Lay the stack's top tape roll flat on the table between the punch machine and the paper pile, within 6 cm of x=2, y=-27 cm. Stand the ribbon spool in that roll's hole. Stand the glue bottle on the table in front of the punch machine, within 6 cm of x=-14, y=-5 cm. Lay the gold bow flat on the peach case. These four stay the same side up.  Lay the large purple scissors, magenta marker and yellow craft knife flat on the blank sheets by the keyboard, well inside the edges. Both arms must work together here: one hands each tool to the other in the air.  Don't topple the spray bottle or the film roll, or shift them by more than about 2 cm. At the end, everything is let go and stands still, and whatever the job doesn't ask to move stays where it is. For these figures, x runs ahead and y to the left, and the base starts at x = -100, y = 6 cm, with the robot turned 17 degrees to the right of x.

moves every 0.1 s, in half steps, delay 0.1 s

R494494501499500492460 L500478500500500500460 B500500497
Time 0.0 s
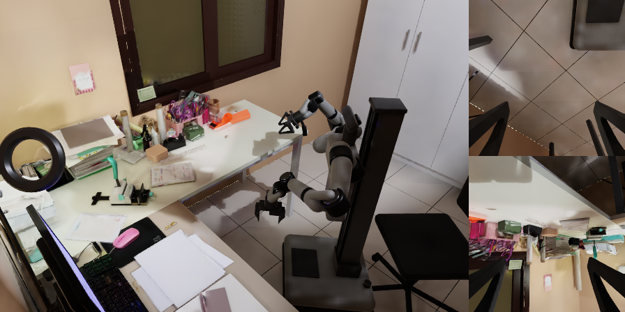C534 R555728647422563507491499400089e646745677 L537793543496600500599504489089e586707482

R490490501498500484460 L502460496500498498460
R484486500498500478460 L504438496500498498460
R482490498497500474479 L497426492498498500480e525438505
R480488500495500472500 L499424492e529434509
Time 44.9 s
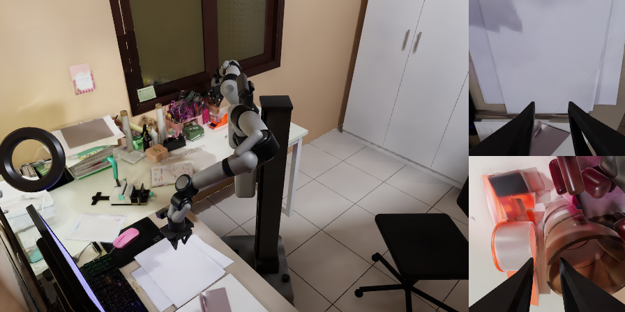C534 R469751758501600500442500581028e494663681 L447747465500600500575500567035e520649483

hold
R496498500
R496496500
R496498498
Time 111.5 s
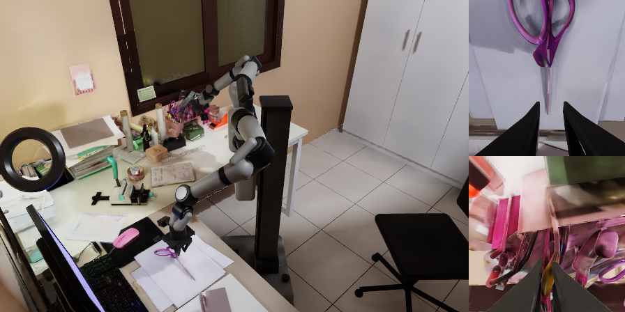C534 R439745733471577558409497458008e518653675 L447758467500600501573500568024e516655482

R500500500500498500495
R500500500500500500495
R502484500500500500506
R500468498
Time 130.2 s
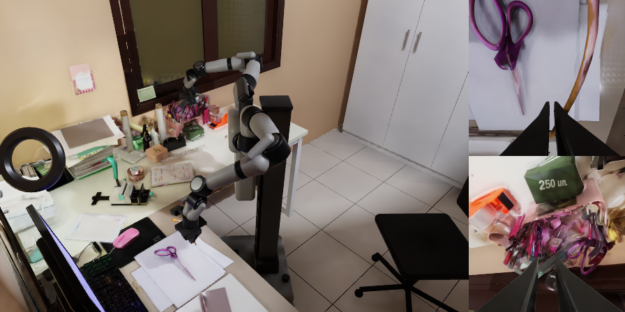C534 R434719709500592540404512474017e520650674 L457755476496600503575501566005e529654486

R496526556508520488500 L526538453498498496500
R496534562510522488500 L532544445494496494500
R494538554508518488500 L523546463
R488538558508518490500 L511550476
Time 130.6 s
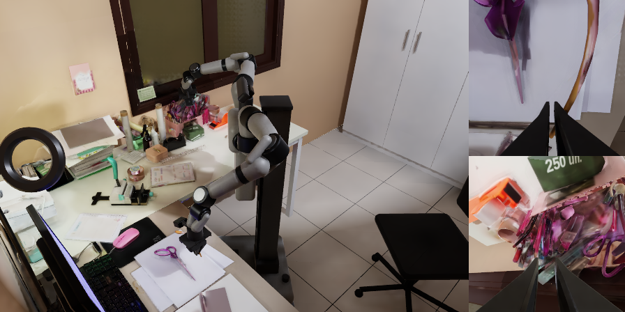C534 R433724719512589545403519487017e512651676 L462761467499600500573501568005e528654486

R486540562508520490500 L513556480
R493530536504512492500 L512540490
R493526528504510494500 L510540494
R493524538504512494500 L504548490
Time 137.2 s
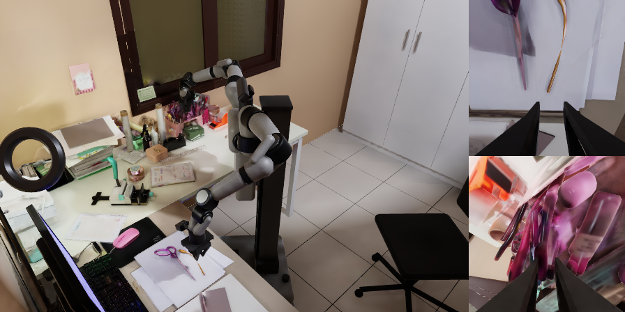C534 R432741739525584548404527503017e494660679 L465759462500600500573500568025e531654486

R506514508
R506514508
R502510504
R502508502
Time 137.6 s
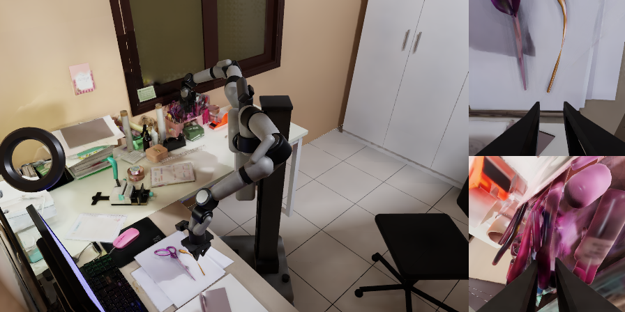C534 R433743741525584548404526503017e494661679 L465759462500600500573500568025e531654486

R502504500500500498495
R502504500500500498495
R500502498500500500494
R498502498500500500495
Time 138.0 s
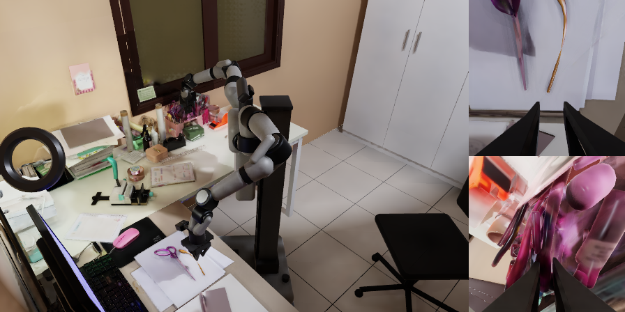C534 R433743741525584548404527503012e493661679 L465759462500600500573500568025e531654486

R500502498500500500495
R500502498500500500495
R500502500500500500495
R500502502500502500495
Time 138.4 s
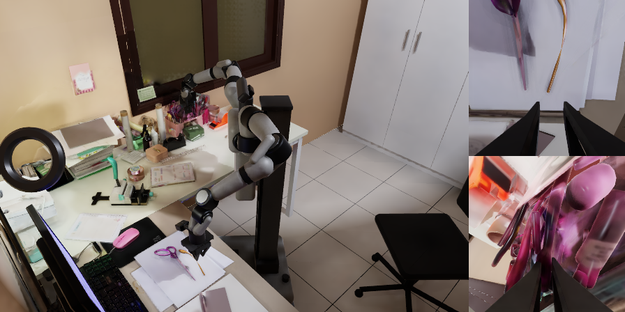C534 R433743741525584548404527503010e493661679 L465759462500600500573500568025e531654486

R500484500500500500507
R498468498
R502452500
R502442500
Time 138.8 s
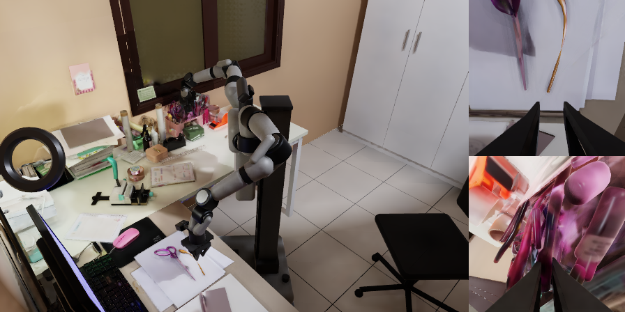C534 R433741741526584548404528503010e494660679 L465759462500600500573500568025e531654486

R504422502
R504406502
R504396502
R504396502
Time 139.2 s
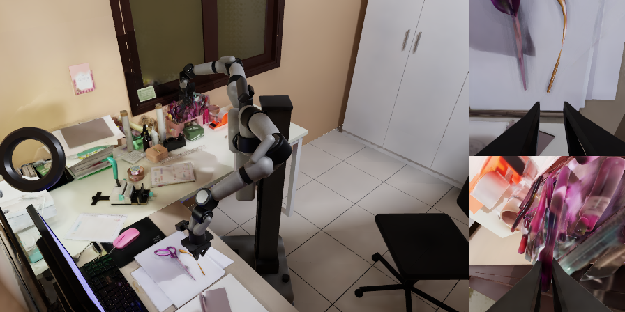C534 R433726741526584548404528502009e497656678 L465759462500600500573500568025e531654486

R502414502
R504430504
R508464504
R506486502
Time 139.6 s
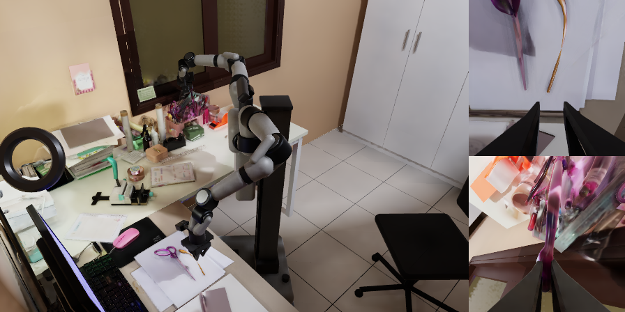C534 R432711741525584548404528502008e500653677 L465759462500600500573500568025e531654486

R506498502500502500507
R506498502
R506498502
R506498502
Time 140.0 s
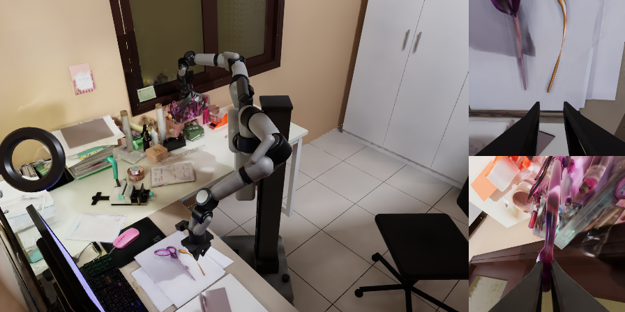C534 R433710741525584548404528502007e500653677 L465759462500600500573500568025e531654486

R506500502
R506500502
R504500502
hold
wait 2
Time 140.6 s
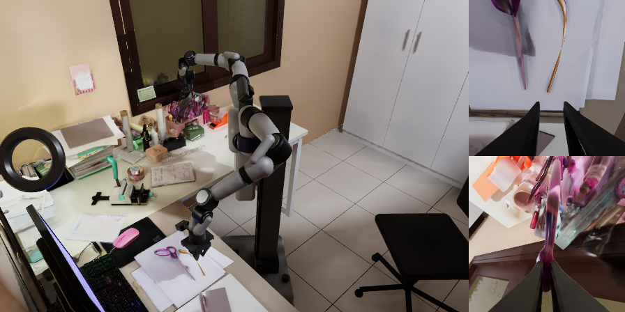C534 R433710741526584548404528503007e500653677 L465759462500600500573500568025e531654486

R513500482496494504500 L497486516506504502519
R525498465494486508500 L495472532510506504519
R536496451494480512500 L488458546512508508511
R534496443491476514507 L486454553514510511500
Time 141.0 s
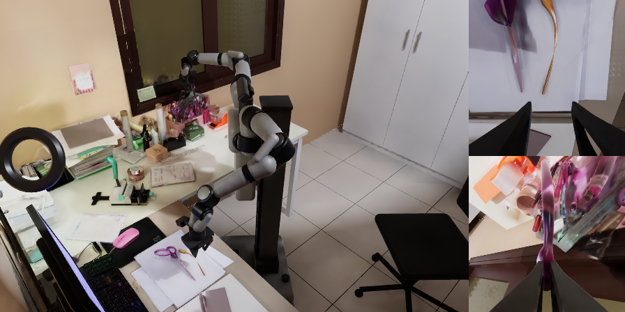C534 R437709737521585548403526497006e507651677 L464755466499600504575498567042e534655488

R534496439489476514500 L486452557516510511500
R519496463494486510500 L493472534510506506500
R520498461494484510500 L491476538510506506500
R524500447492478512500 L490470552514508507500
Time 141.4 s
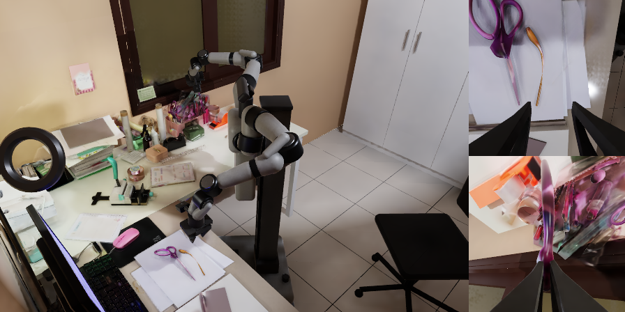C534 R444707728510588546403519485006e522649674 L462747475495599512578496562042e541656490

R534500435492474512500 L481460565516510509500
R523496465496486510500 L488474540510506506500
R514498460494484510500 L488480544512506504500
R512500446492478512500 L486478556514506507500
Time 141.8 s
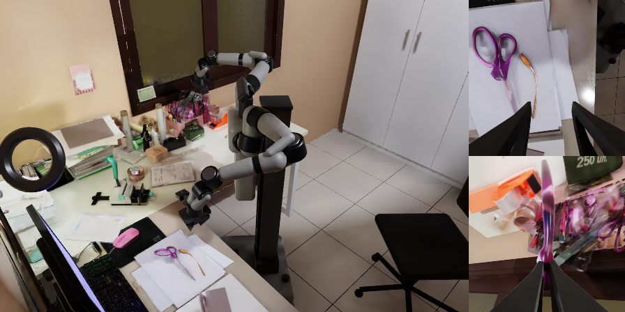C534 R450707719499591542405512472006e534650670 L460741485492598520581495558042e545657492

R518500435491474514500 L479470573516510509500
R513500462494486510500 L488482546510506504500
R503500462496484508500 L486486544510504504500
R494502448494478510500 L482484557512506506500
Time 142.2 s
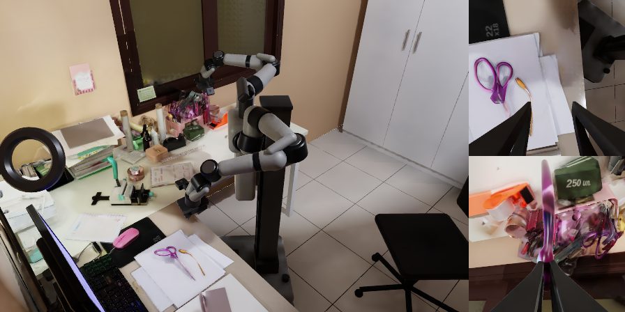C534 R453706710489592537408505461006e543652667 L457737495489595528584494553042e546657492

R494500436492474512500 L475480571514508509500
R497500462494484508500 L480488543508504506500
R487502460494484510500 L480492543508504504500
R476504447492480512500 L474492555510504506500
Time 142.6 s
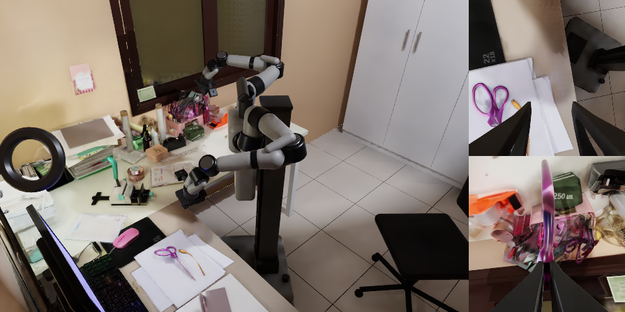C534 R453706702480593531413498450006e547654665 L454734506488593536587492549042e544657491

R470502433492474512500 L469490575512508508500
R481500459496482508500 L482498545506504504500
R478502457496482508500 L482498545506504504500
R468504447494480510500 L474496555510504504500
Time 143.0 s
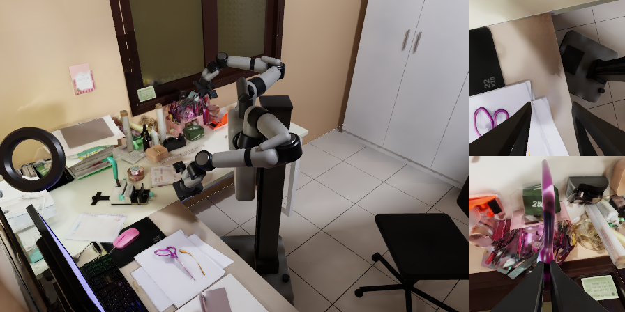C534 R449706693470592524420490440006e548656664 L449731517485590542589493546042e540655490

R461504430492474512500 L471496575512508506500
R474502455496482508500 L482502547508504504500
R472502453496480508500 L484502549508504502500
R466502443494476510500 L476498559510506504500
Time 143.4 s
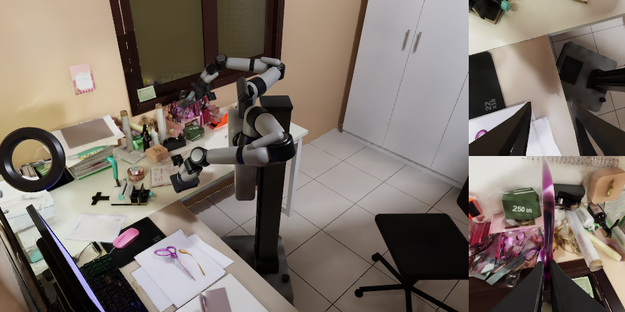C534 R445706685462591517428482433006e548656665 L445730527484587547590494543042e534653488

R459504428492470510500 L471496577512508506500
R472502451494480506500 L484502551510506502500
R474502453494482508500 L484502549510506502500
R468502441494478510500 L478498559510504504500
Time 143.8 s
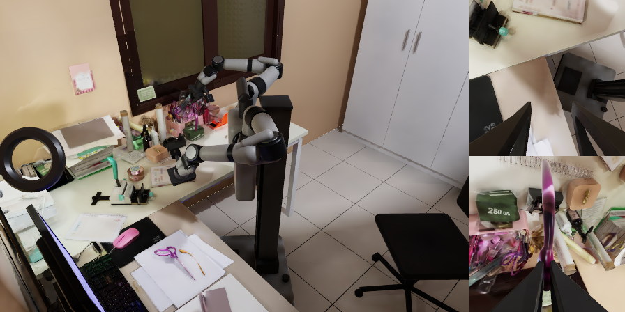C534 R439706676456589507438475426006e545656666 L441728538484584553592494538042e526652486

R463504427492472512500 L471496575512506506500
R474502449496480508500 L484500549508504504500
R474502453496482508500 L484502549510506502500
R466500443494478510500 L476498559512504504500
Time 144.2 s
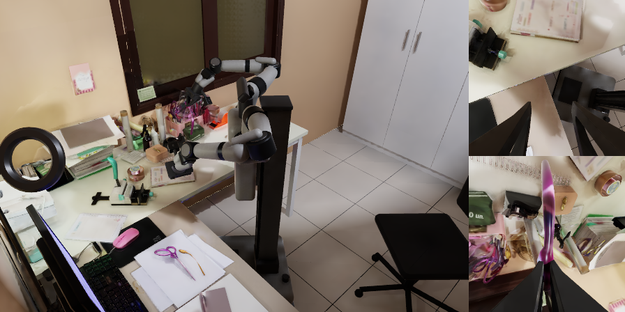C534 R434706667450587498449469420006e543655668 L437727549483580558594495535042e517650485

R461502428492472512500 L471498577514506507500e432492507
R474502451494482508500 L482502545508504502500e456492510
R476504451494482508500 L482500543506504502500
R468502441492478510500 L468488557510504508500
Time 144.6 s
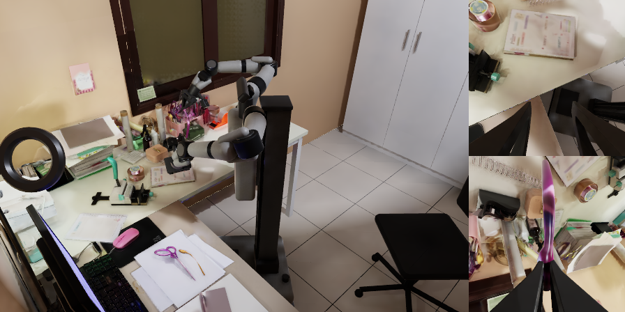C534 R430706658447584488461463416006e539655669 L435728559486576563595493530042e508650486

R463504429492474512500 L467494575514506509500
R474502451496482508500 L482504547510504502500
R478506451496482506500 L482504543508502500500
R470504441492478508500 L474498555510502504500
